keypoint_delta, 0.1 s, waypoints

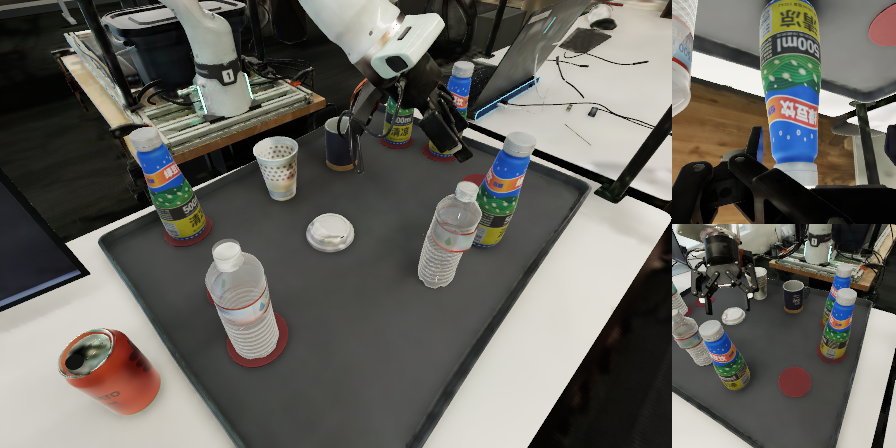R 207 286 468, 71 69 -14, 21 -1 98, 88. Camera 477, -1 71 71, 100 1 0

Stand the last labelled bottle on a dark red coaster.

R509500499486504487502504493
